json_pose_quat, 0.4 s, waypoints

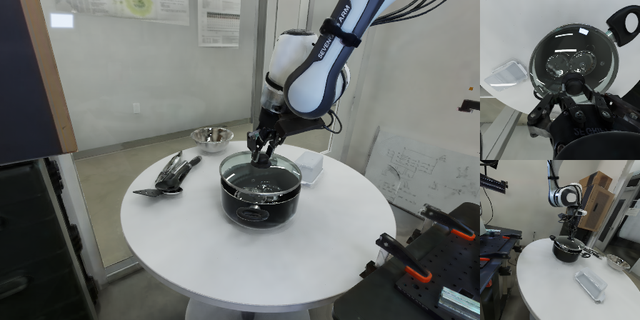R 573 122 189, 26 0 -96, -1 100 0, 44. Camera 36 571 519, 74 -51 -44, -56 -83 3
{"arm": {"position": [0.573, 0.122, 0.189], "rotation": [0.133, -0.003, 0.991, 0.001], "gripper": 0.044}}

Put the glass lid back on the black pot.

{"arm": {"position": [0.578, 0.123, 0.171], "rotation": [0.137, -0.003, 0.991, 0.003], "gripper": 0.004}}
